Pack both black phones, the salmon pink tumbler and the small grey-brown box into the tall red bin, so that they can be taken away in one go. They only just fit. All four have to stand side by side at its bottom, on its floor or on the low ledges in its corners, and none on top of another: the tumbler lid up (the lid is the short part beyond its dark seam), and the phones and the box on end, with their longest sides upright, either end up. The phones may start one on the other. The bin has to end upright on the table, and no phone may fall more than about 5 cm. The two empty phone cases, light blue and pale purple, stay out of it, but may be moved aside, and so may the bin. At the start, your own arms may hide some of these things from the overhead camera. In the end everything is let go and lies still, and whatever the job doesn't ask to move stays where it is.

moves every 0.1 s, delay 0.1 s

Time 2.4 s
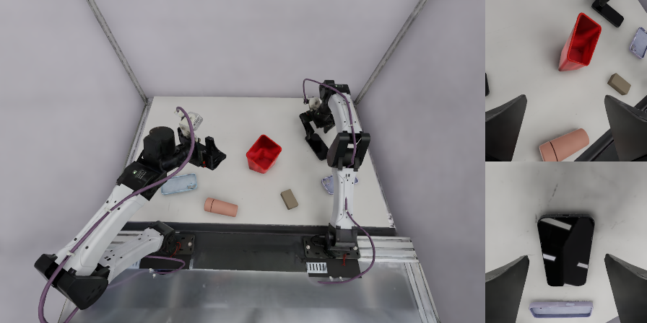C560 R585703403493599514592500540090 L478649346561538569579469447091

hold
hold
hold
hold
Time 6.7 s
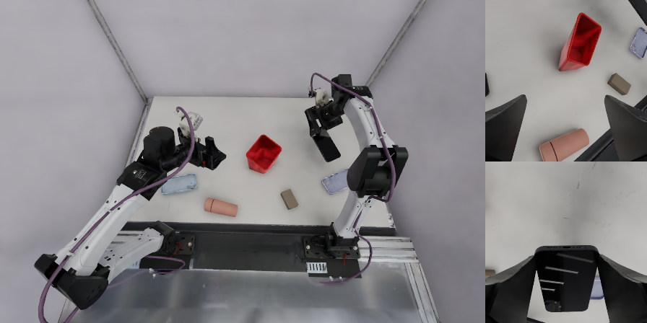C560 R575674386478589539589501546071 L478649346561538569579469447091

R453439482543485524490
R450440482544485525490
R449440482544486527490
R446442481544486528490
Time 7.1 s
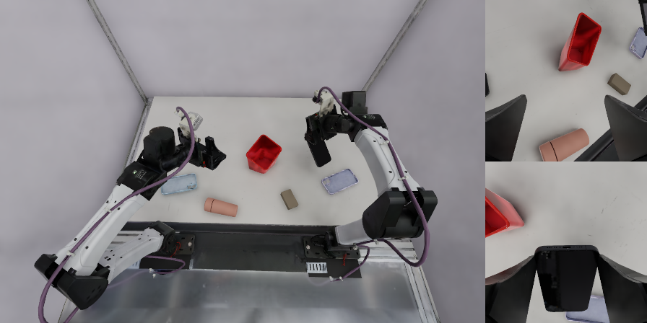C560 R563661374455563564583501556071 L478649346561538569579469447091

R445443480544487530490
R441444479543487530490
R439444478544488531490
R436446481543490531490
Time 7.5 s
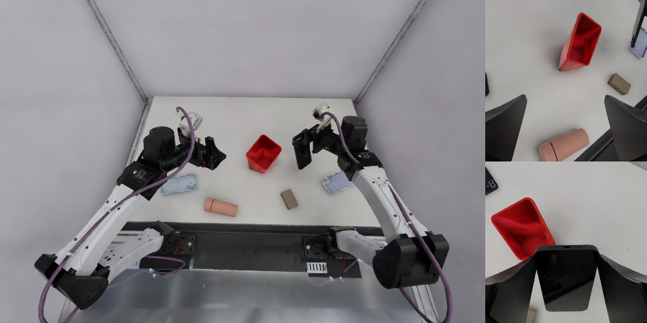C560 R547656365437528572576504565071 L478649346561538569579469447091

R436449484542492531490
R441455500535497525490
R445460512528501520490
R458466522522504515490
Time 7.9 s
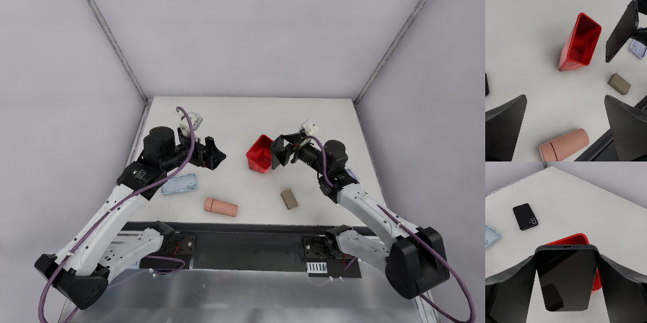C560 R525655361426501567567503574071 L478649346561538569579469447091

R474469525518506512490
R492461520517507511490
R499453513517505511490
R502451505516503510490
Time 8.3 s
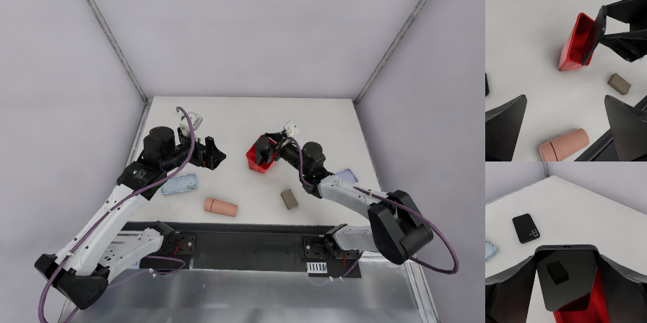C560 R518659366428497570570503572071 L478649346561538569579469447091

R501455502515502509490
R501460501513501508490
R501463500512501507490
R501466499511501506490
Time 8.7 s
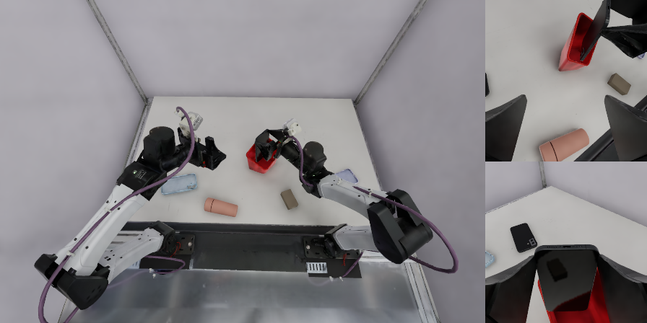C560 R518655367429491570570502571071 L478649346561538569579469447091

R501472499509501505490
R501479498507500504490
R501486498505500503490
R501494499
